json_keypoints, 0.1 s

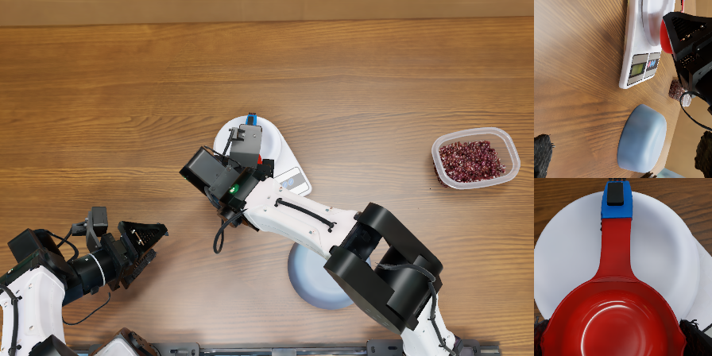R 367 66 74, 64 -5 -77, -10 -99 -2, 64. L 204 228 114, 50 -70 -51, 30 -41 86, 85. Camera 40 11 904, 34 1 -94, -1 -100 -2
{"right": {"points": [290.8, 71.9, 166.7, 371.5, 108.3, 75.3, 363.0, 24.3, 73.4]}, "left": {"points": [143.5, 312.2, 175.2, 219.6, 206.7, 159.0, 187.8, 250.1, 68.6]}}

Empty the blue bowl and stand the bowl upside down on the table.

{"right": {"points": [289.1, 72.5, 160.2, 366.7, 87.2, 67.2, 362.8, 43.7, 67.3]}, "left": {"points": [143.4, 311.9, 175.1, 219.4, 206.4, 158.8, 187.6, 250.1, 68.4]}}
